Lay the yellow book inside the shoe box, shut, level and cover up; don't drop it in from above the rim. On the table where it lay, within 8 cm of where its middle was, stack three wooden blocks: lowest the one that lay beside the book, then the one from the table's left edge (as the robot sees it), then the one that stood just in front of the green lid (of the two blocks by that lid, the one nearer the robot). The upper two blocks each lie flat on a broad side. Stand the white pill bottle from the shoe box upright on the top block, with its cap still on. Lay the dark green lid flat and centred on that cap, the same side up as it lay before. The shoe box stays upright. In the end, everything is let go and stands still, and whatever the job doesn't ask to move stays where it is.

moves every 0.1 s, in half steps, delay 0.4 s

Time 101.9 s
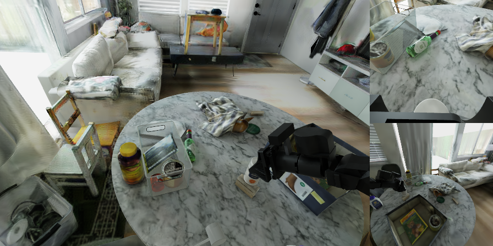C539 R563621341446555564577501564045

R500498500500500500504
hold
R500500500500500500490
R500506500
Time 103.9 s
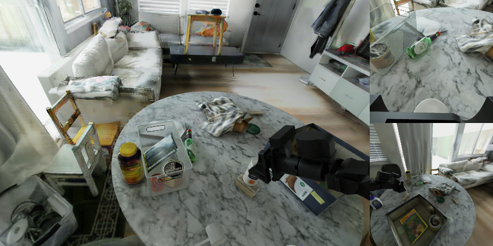C539 R563622341445553565577501564045

R500506500499500498504
hold
R500500500500500500490
hold
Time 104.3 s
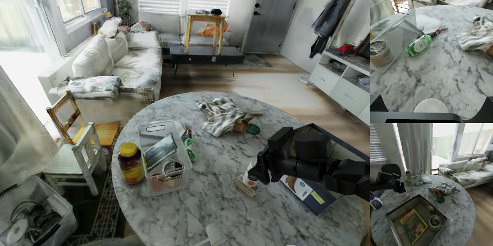C539 R563624341446554565577501564045

R500500500500500500529
R500500500500500500530
R500500500500500500522
hold
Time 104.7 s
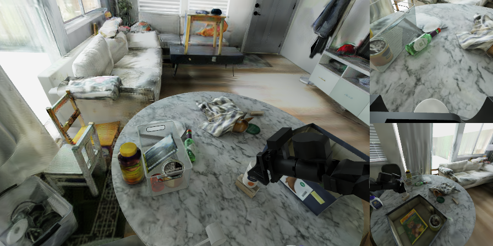C539 R563625341446554564577501564046

hold
hold
hold
R515474482503500503500
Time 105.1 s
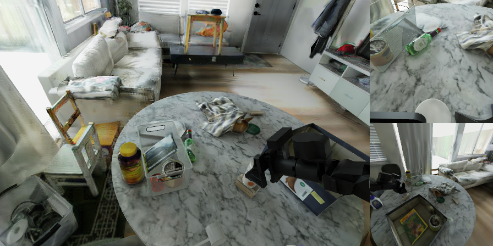C539 R563625341446554564577501564075

R531448465506500504500
R541434451506500506500
R539422453509500508500
R532414462506500506460
R525408469503500503460
R518406509503504501460
R509394547506506504469
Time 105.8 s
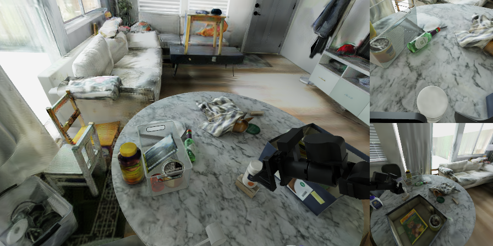C539 R567620335446554565577501564074

R514418575508510506485
R522458585505512503493
R527486584500512500500
R517484558500506500500
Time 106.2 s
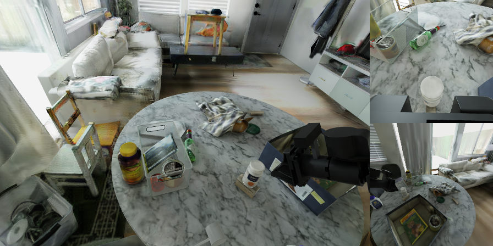C539 R572610331448557563577501563011

R515474560505506503500
R516470568505506503500
R524472587505510503500
R517476566505508503500
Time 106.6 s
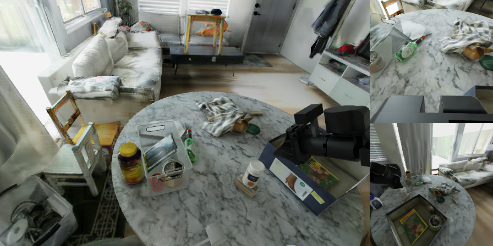C539 R576606344453557568583501556000

R519478563505508503500
R519474572505508503500
R527472590505512503500
R522478567504508501500
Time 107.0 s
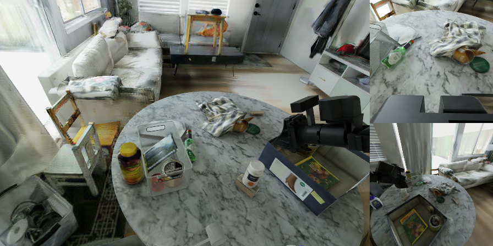C539 R580606354458557570586501551000

R521480565504508501500
R521480571504510501500
R529478587504512501500
R525484563503510501500
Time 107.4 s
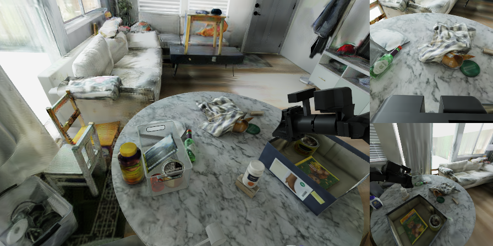C539 R584605366462557573589501546000

R526484565502510499500
R526482572503512501500
R531478589504514501500
R529486564503512501500
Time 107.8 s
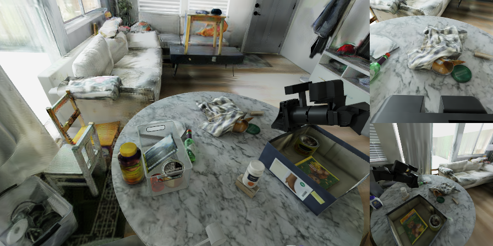C539 R587605377466557575591501541000

R529494564503512501500
R529500568503514501500
R529504575503516501500
R534526571500516500500
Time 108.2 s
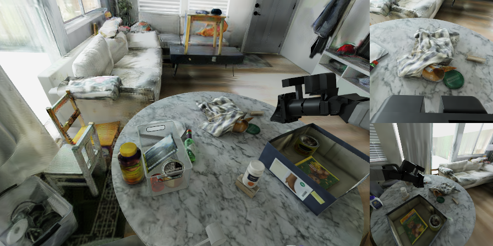C539 R591604387470557576593501536000

R533540567500516500500
R530538560502516499500
R526546553503514501500
R524552547505514503500
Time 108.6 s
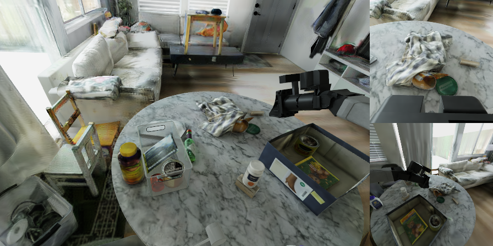C539 R594607398474557578595501532000

R523556543503512503500
R521554525498510501500
R520566517494510500500
R520564515494510500500
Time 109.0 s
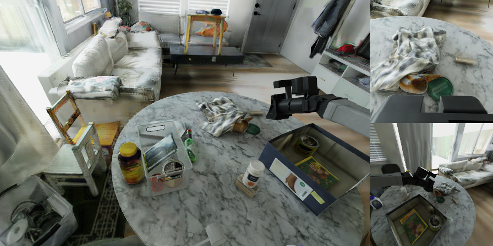C539 R597616406478557579596500527000

R520560515494508500500
R521556512494508500500
R518550511496508499500
R517544507496508499500
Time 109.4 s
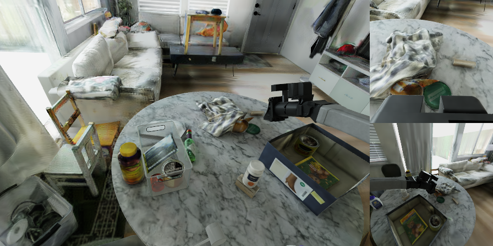C539 R598622411479555581597500525000

R515540506496508499500
R515538508496508499500
R515538508496508499500
R515540508496508499500
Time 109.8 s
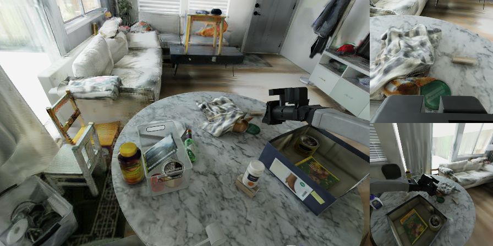C539 R599627412480555581597500524000

R516534505496506501500
R516528503496506501500
R515524501496506499500
R513522502496506501500
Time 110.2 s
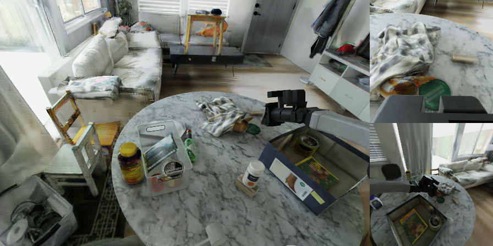C539 R599630413481556581597500523000

R513520502496506501500
R511522501496506501500
R511520501496504499500
R508514499
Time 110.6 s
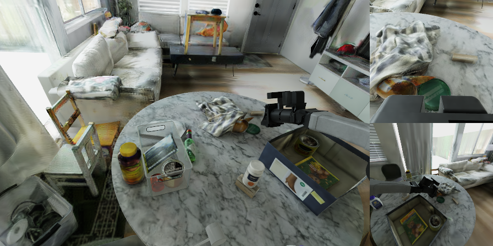C539 R599631414481556581597500522000

R504506501
hold
R500496500
R500496500
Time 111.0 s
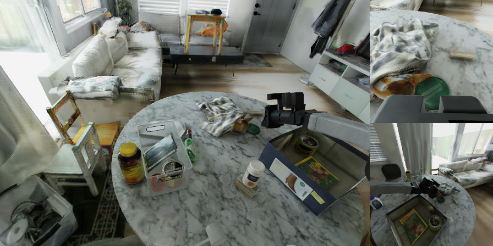C539 R600634414482557581598501521000

R500496500
hold
R500496500
R500496500
R500496500
R500496500
R500496500
R497504516
R494512533
R491516549
R490518554
R490516554
R488510554507500502500
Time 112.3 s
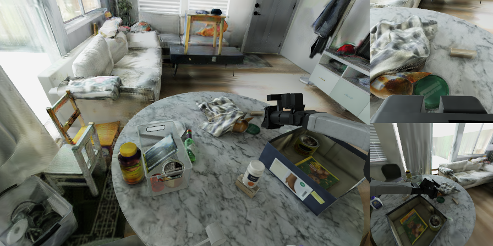C539 R601635414483558580598501520000

R490508547507500502500
R492512540
R495516529
R496520520503500501500
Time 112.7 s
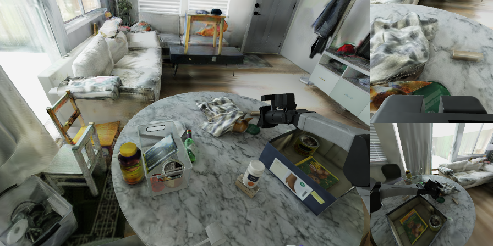C539 R599640422483559579598501520000

R497522511
R497522509500500500500
R497522509
R497526509
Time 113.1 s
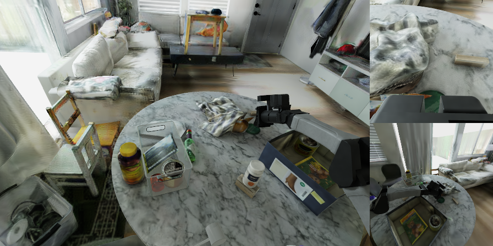C539 R598645427483558580598501520000

R499528509
R498530507500500500500
R498534501
R500532500
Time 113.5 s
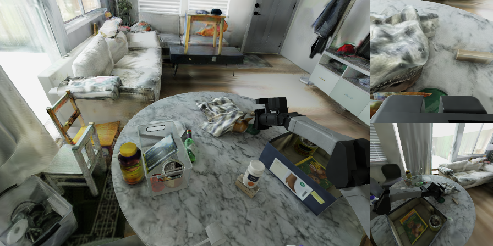C539 R598649427483559579598501520000

R500528500
R500528500
R500528500
R500528500
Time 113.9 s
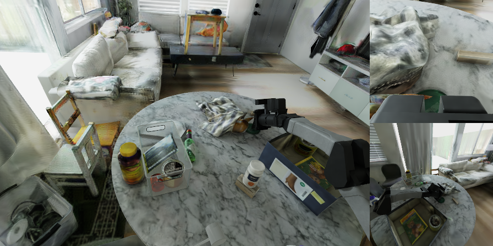C539 R598650429483558580598501520000

R501514472484500497500
R503502444473500494500
R502502423464498493500
R502502415462498493500
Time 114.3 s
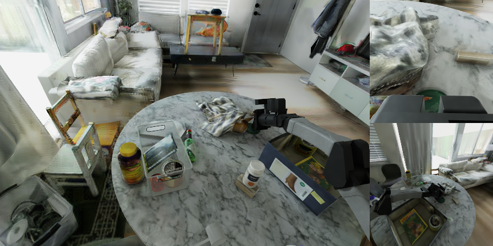C539 R598650429483557580598501520000

R497508415462498493500
R495512413462496493500
R473508423470492493500
R447504429477488495500
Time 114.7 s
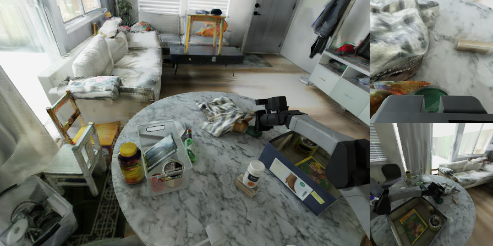C539 R599650422485568572598501520000

R426514428479484494500
R413524421475480495500
R407528417473478496500
R407528417474478498500
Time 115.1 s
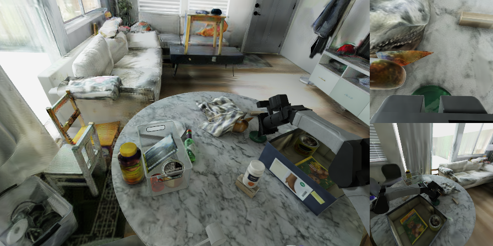C539 R601650411488580559598500520000

R406528419477478499500
R406526417477476499500
R402518414479476501500
R401510415482474502500
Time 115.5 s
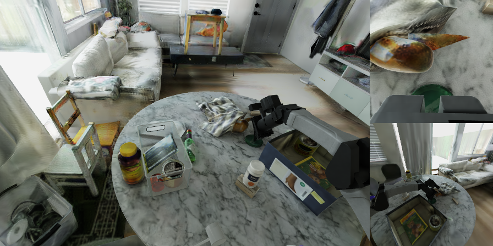C539 R592650403488585552597498526000

R405510409482474502500
R412508405480476502500
R423508399484476501500
R430510397486478502500
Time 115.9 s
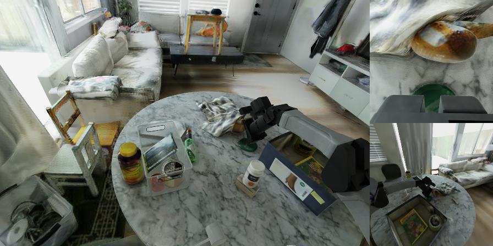C539 R582650395487588546594496534000

R435510393489478504500
R439510392489478504500
R441510391489478504500
R442510393489478504500
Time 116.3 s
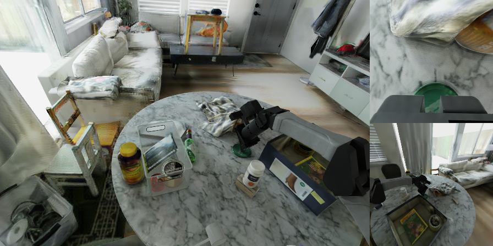C539 R571650385485590540590496543000

R456510416489482504500
R469510438489486506500
R480510458491492505500
R486492463489492504500
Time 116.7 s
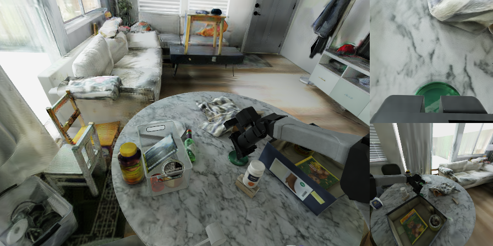C539 R564650373482590539586496550000

R485474461488492502500
R486460471489494504500
R480448492494496506500
R475446514501498508540
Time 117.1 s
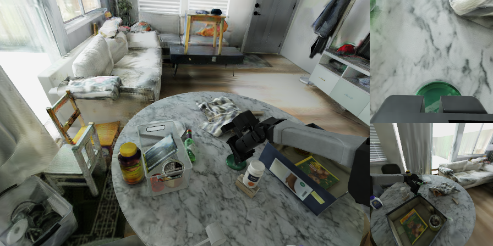C539 R561650368480591538584496554000

R478450522505500509540
R482460521505500509540
R487466519502500508540
R490466520502502508527
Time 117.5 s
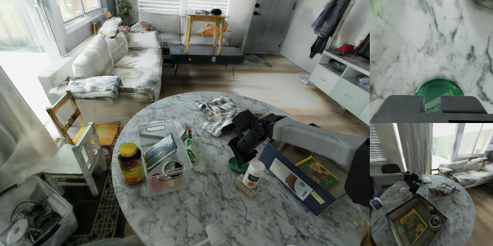C539 R563649363484595528584498555004

R491466524505502509514
R489466518505502509500
R487468513505500509500
R485470507505500509500
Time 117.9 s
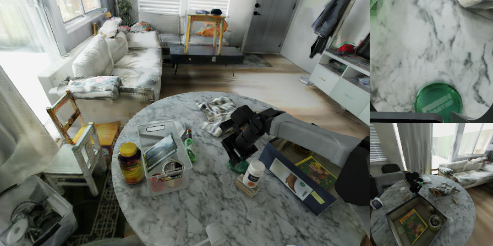C539 R562646365484595527584498555068

R487472504505498509500
R487472504505498509500
R487472504505498509500
R489472504504498507500
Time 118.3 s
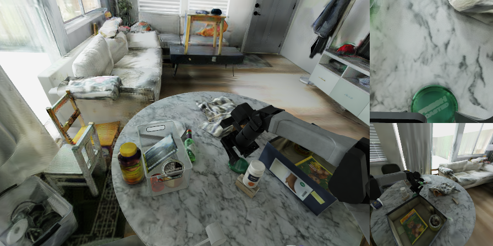C539 R563645367485595527585498553074

R491474505506500506500
R493478504506500504500
R498482501
R499484498
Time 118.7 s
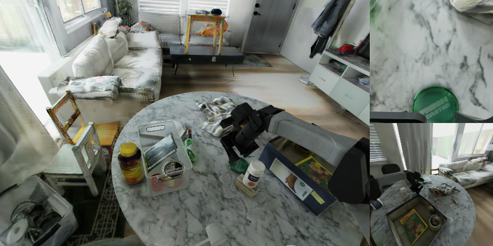C539 R562645367484595527584499554074

R500484500
R499484498
R500486500
R499492498
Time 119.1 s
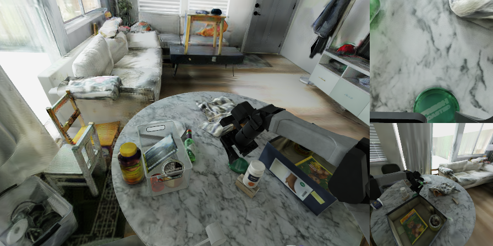C539 R561644368482594528584500554074

hold
R501506497
R501508497
R501506497
R501506497
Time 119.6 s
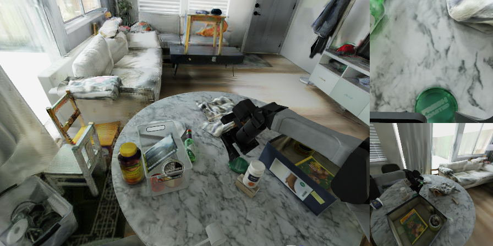C539 R561642368481594530584500554074

R502504499
hold
hold
hold
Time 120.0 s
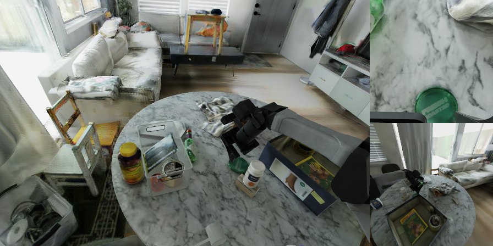C539 R561642368481594529584500554074

R499506517503506503500
R499514534508514504500
R498522545508520506500
R504530545508524504500
R509534539505520503500
R511548532499518498500
